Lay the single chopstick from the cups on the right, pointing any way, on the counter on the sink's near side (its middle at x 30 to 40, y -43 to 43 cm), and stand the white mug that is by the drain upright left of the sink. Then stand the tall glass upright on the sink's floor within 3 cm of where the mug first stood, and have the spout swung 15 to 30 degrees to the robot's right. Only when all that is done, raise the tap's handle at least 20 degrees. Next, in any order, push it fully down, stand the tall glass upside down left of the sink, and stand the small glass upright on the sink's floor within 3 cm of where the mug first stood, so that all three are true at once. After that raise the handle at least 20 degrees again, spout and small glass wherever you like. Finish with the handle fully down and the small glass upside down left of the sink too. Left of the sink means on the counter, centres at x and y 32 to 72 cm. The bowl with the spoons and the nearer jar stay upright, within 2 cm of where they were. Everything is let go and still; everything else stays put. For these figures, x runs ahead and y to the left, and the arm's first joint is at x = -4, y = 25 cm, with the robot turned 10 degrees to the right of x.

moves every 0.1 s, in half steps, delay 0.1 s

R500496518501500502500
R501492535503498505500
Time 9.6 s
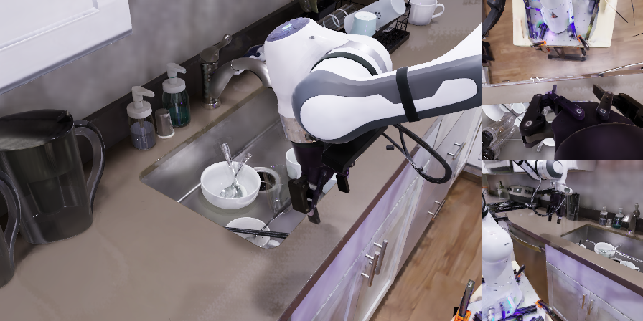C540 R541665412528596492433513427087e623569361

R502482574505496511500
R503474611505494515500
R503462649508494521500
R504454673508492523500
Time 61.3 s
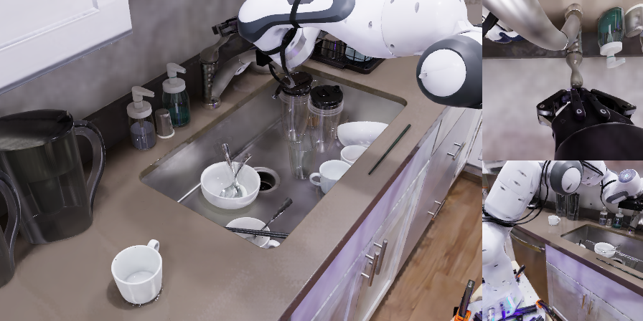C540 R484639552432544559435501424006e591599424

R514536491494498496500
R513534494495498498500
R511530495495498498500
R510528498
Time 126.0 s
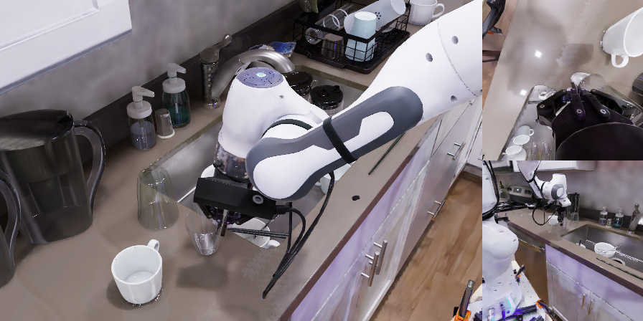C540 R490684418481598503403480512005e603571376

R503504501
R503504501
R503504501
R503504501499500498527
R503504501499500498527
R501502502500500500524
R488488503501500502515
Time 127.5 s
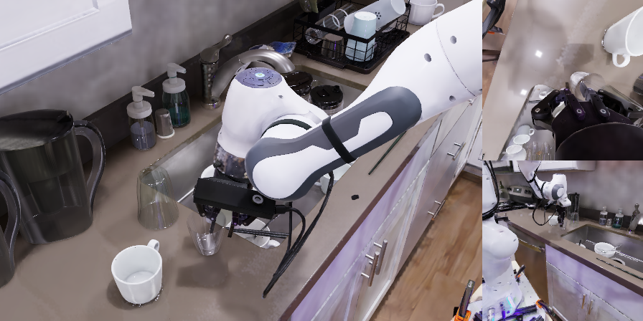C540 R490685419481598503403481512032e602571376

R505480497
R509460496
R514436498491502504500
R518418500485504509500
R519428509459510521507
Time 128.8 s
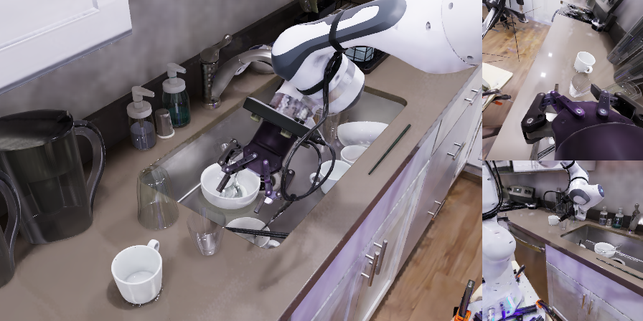C540 R497670421446548431417483554087e600576390

R463578557414506529500
R461582554431504523500
R460578547445502519500
R462564538463502515500
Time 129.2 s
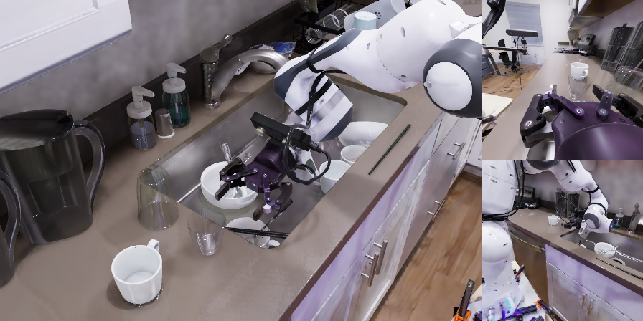C540 R495679425441515420419497559087e586587407

R464546528477502513500
R472526524489504510500
R480510523495506509500
R486502522499508507500
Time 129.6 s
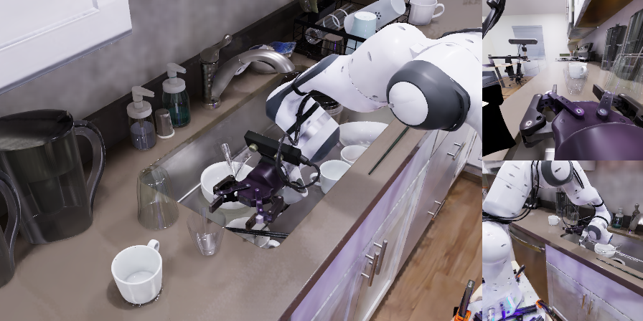C540 R491686426443502418418502557087e579598416

R490500522501508506500
R492502521500508504500
R494504520500508504500
R495506518500508504500
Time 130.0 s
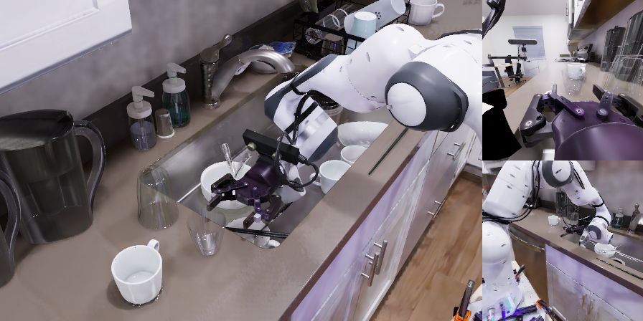C540 R490685427442501418418502558087e579599416

R496508511499506503500
R495510504
R496508500
R496506497
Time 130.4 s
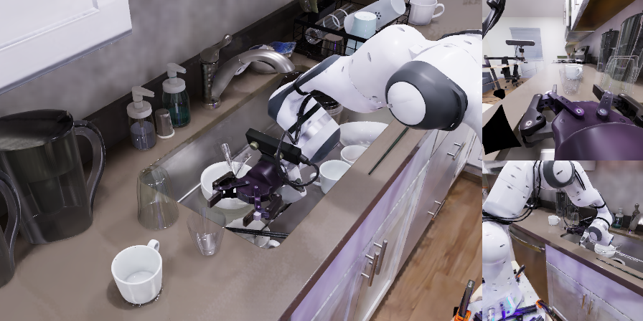C540 R490686429440499420420501560087e580600418

R497502499
hold
hold
hold
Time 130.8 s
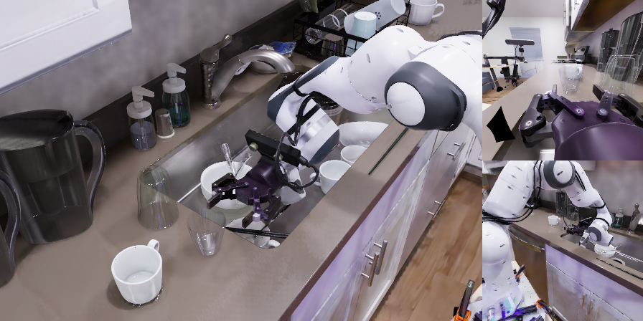C540 R490686429440499420420501560087e579600418

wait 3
R492500484
R485500467
R467500445
R457500427
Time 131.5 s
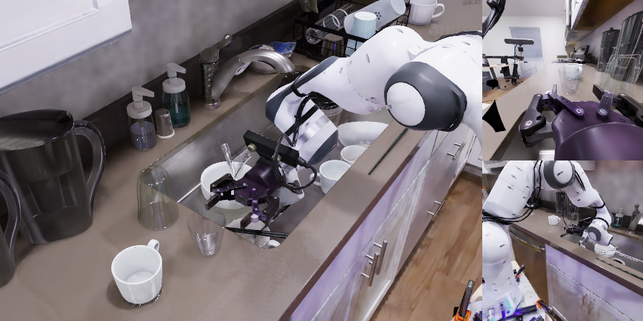C540 R488687428440500420420500560087e579600417

R454498420
R456496419
R470494437
R482492451
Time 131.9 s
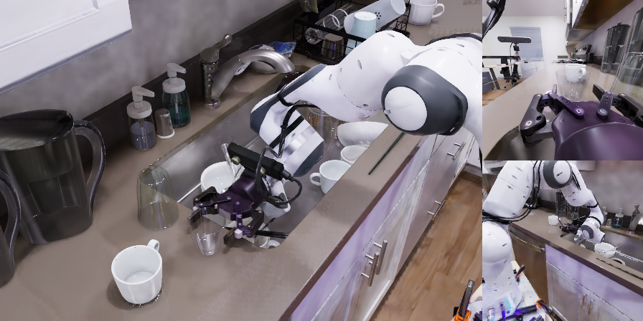C540 R479688416441499419419501559087e576599414

R496492473
R505492487
R510494493502504499460
R510494493502504499460
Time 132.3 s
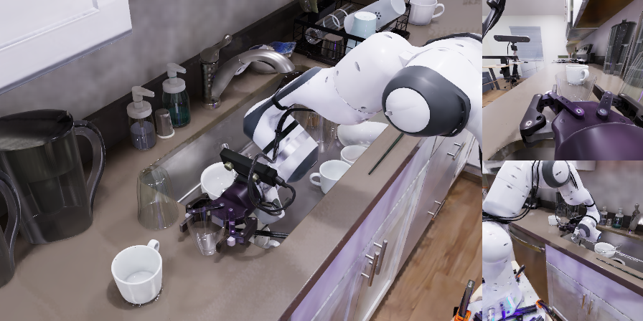C540 R477687413441500419419501559083e575598412

R510494493500502500460
R508494494501502502460
R505494496501502502460
R504494498501502502460
